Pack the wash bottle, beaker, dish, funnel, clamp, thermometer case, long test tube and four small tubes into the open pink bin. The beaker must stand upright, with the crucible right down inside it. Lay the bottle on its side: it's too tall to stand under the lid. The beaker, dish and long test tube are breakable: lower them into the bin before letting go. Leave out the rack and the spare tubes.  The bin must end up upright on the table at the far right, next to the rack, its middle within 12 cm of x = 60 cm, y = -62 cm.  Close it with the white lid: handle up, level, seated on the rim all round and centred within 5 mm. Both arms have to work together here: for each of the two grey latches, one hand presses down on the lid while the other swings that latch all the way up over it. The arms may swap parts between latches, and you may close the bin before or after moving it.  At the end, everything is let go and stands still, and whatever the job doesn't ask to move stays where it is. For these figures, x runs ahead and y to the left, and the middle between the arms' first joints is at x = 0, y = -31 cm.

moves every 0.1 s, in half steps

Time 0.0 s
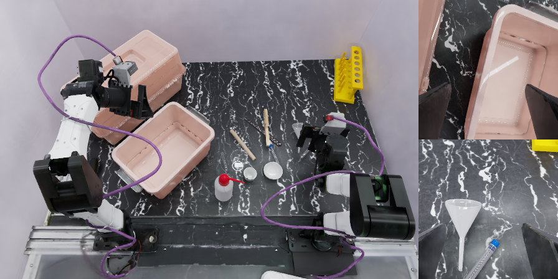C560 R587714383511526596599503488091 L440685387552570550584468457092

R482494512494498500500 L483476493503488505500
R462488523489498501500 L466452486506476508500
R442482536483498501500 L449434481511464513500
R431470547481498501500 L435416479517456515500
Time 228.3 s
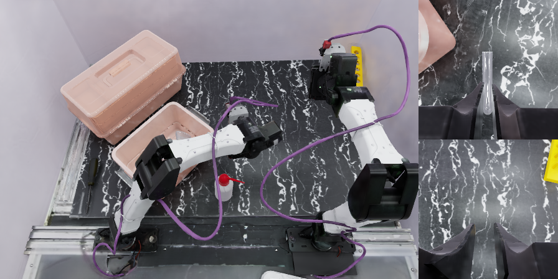C560 R579680403499559581600501500023 L511710365476575562596510526010

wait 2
L498468501503508497491
L498438501504516495491
L493396502507530490491
L490354506509542482491
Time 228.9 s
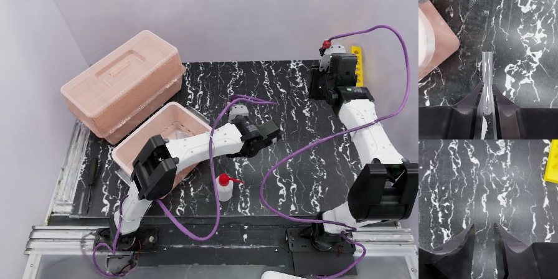C560 R579680403499559581600501500023 L510706364479575562598512519010

L468334512513550477491
L451336517513554477491
L436380519511550484491
L436418521507548490491
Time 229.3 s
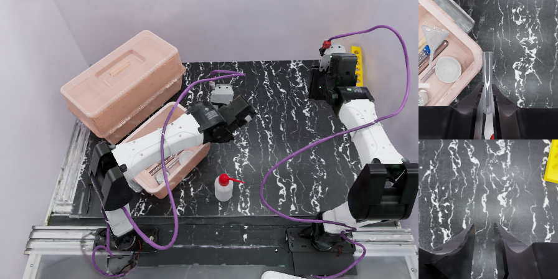C560 R579680403499559581600501500023 L499685366498574567600502500010

L439450518506546493491
L467466514504536493491
L469472514507534490491
L464476517508534488491
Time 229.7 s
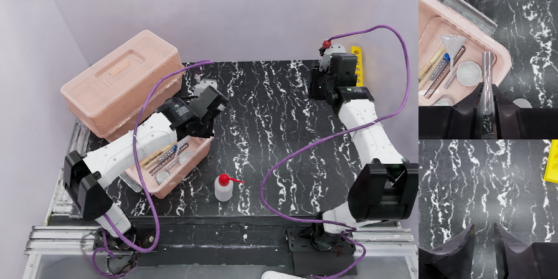C560 R579680403499559581600501500023 L488684368507577564599503486010

L443486517507534490491
L462476518510528488491
L474488518512528487491
L483508516512530487491
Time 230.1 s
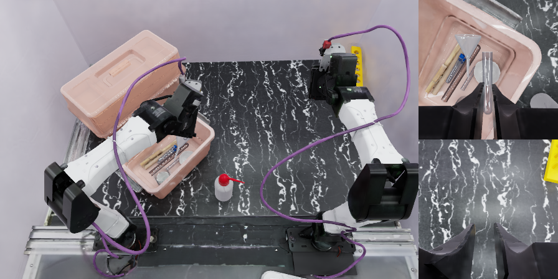C560 R579680403499559581600501500023 L477686369513578561597502477010

L468532518509530490491
L479512521512524489491
L491508524516524488491
L497514524516524486491
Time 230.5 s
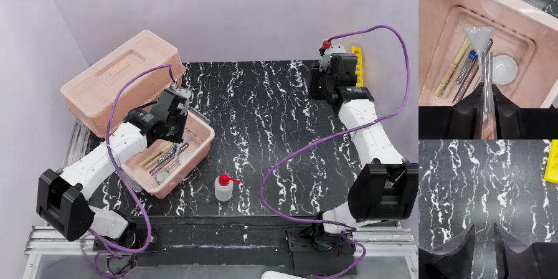C560 R579680403499559581600501500023 L468695369516580557596502471010

L485534523516524488491
L492520523516520488491
L497518526518520488491
L500520529520520487491
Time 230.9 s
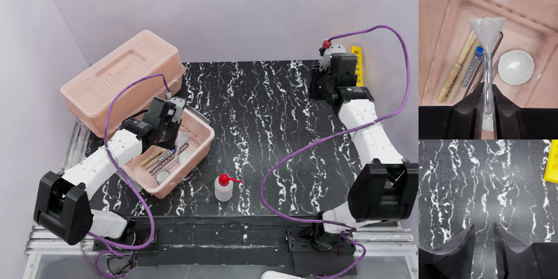C560 R579680403499559581600501500023 L462705369519582554594501466010

L494526529518520488491
L490536528518518488491
L498528530520518489491
L504528530520518489491
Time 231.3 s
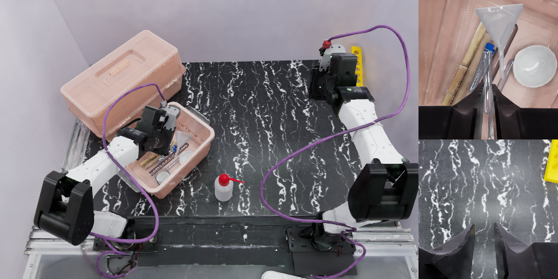C560 R579680403499559581600501500023 L457716368521582553593500462010

L512506530520516489491
L515502533520514489491
L518504530517512490491
L515510527515512492491
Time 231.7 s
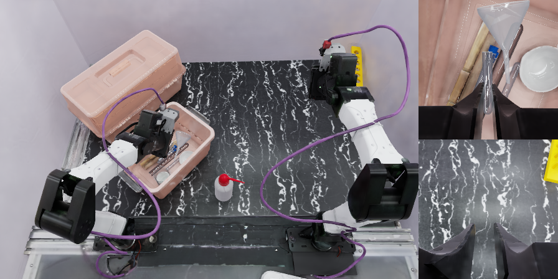C560 R579680403499559581600501500023 L456720369524581554591500459010

L514508523514510494491
L516502525515510492491
L518498524515508492491
L520500524515508492491
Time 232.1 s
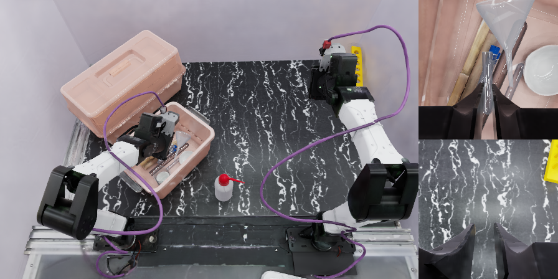C560 R579680403499559581600501500023 L455723369525581553591500458010

L519502522515506492491
L519502522513506491491
L519498522512506493491
L518496518510506493491
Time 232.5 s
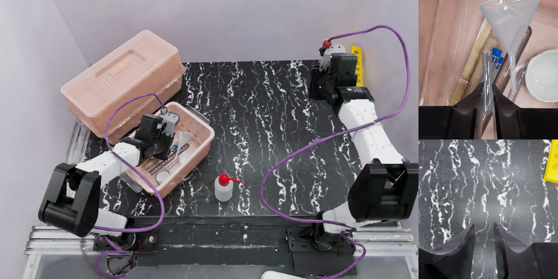C560 R579680403499559581600501500023 L456725371526579555591500458010

L515494513510506494491
L516492511508506494491
L516492511508506494491
L515488513510506494491
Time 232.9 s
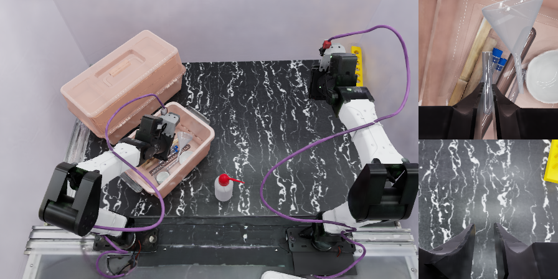C560 R579680403499559581600501500023 L456725371526579555591500458010

L515488513510506494491
L511490512507506496491
L510490509505504497491
L507494506
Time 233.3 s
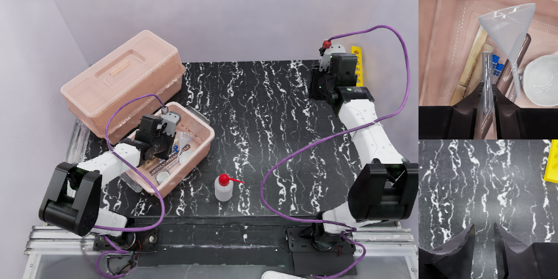C560 R579680403499559581600501500023 L457724372529577557590499456010

L503496503
L501496502
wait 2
L502498501500500500514
L502498501500500500514
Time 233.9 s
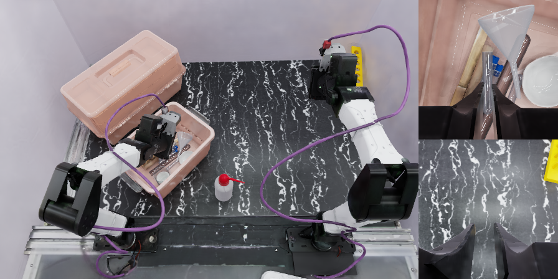C560 R579680403499559581600501500023 L457724372529577557590499456016

L499498502500500500513
hold
hold
hold
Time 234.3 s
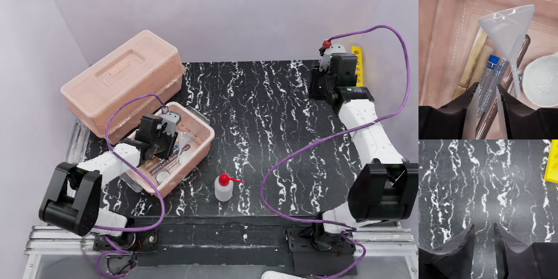C560 R579680403499559581600501500023 L457724372529577557590499456023

hold
L502470494502500499500
L503444488504500499500
L518406480509498498500
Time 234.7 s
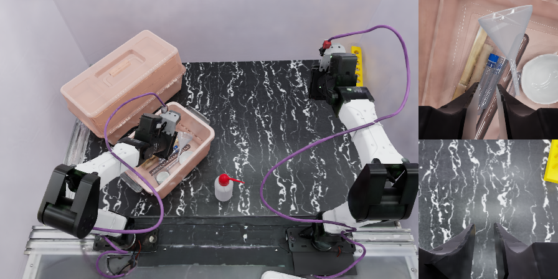C560 R579680403499559581600501500023 L458721372529576558589499455023

L531378471511496497500
L545370459514494496500
L546378449511490497500
L543390437509486498500
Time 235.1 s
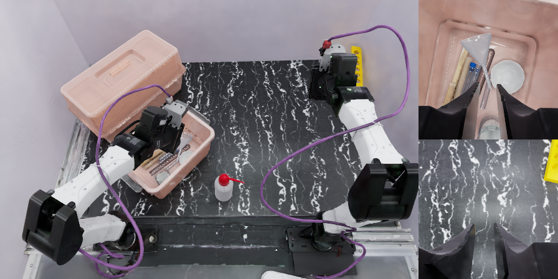C560 R579680403499559581600501500023 L468699367536567564587501450023

L541396435509482498500
L543410429514478496500
L542424425516476494500
L534456424518476495500
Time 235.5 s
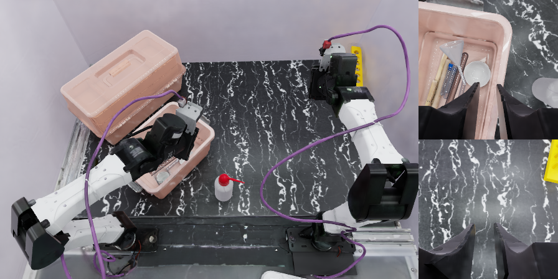C560 R579680403499559581600501500023 L481684355540561569586502448023

L525476432518474495500
L509490455516472494500
L502506457517472492508
L499520452519472493508
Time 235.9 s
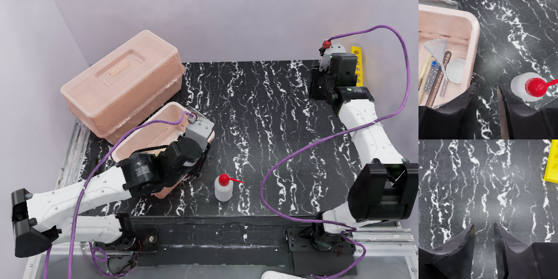C560 R579680403499559581600501500023 L489682344540555573587503450027

L497526453519476493506
L502528451522478490519
L499530454523478486518
L497530458523478484513
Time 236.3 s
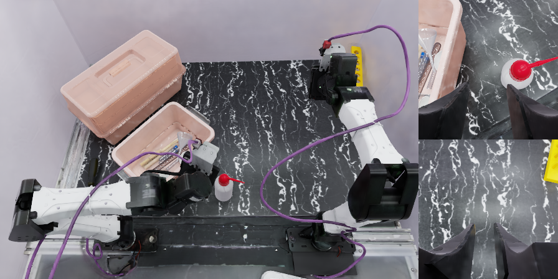C560 R579680403499559581600501500023 L492687332541549577586506450048

L500538454524480480522
L501544461527480479521
L500552463527480479515
L497536480522482481500
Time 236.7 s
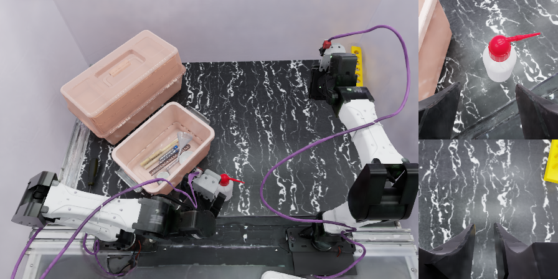C560 R579680403499559581600501500023 L495696321544540580586506449068

L498528493521480479517
L498524501521482477517
L498532499522484481512
L496532499519486485500
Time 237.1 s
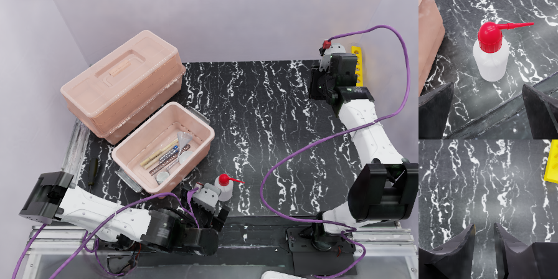C560 R579680403499559581600501500023 L497701318545532583587504452085

L496520505516486486500
L495514511515486485500
L492514512513488489500
L490516514513488491500
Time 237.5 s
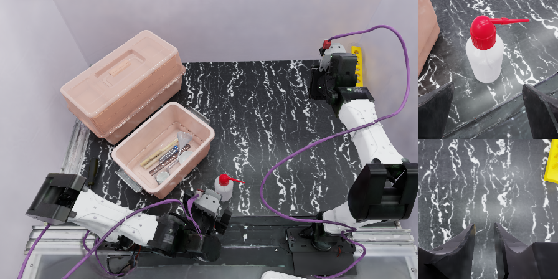C560 R579680403499559581600501500023 L499704318545528585588500453085

L490516512512488493500
L488516511512490493500
L487516511514490496500
L482512512512490495500
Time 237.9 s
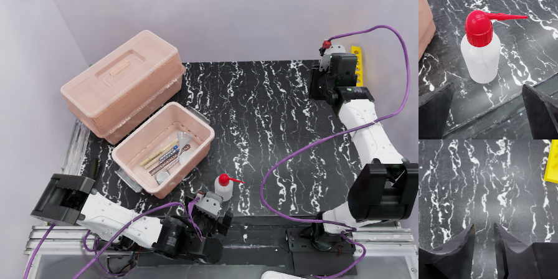C560 R579680403499559581600501500023 L500706317545526586589499454085

L482504513511490497500
L479502515511490499500
L477502514510490501500
L475504514512490503500
